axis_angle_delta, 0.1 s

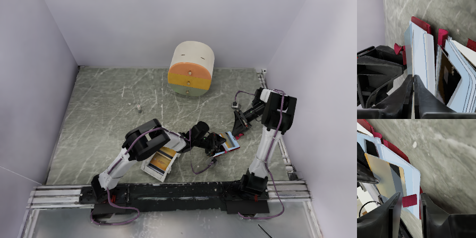R 289 -304 19, -26 75 -61, 19 -58 -79, 23. L 236 -241 30, -9 -93 -36, -13 37 -92, 0. Camera -175 35 938, 51 -5 -86, -3 -100 4

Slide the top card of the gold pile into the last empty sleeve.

right position: 0.0 0.0 0.0; rotation: -0.06 0.23 0.97 0.1; gripper: 2.4
left position: -0.1 -0.4 0.1; rotation: 0.26 0.68 -0.68 0.7; gripper: 1.5
